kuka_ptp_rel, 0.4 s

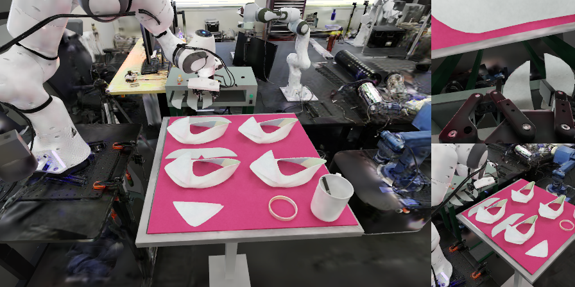R joints -1 40 34 -115 -17 155 -40, 520 375 64, 0 26 -97, -98 18 4, 61. Camera 531 -680 632, 2 78 -63, 100 -4 0

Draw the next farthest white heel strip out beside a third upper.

PTP_REL {A1 3.96, A2 3.36, A3 -3.81, A4 1.14, A5 -0.80, A6 3.50, A7 2.38}
GRIP(61.6)
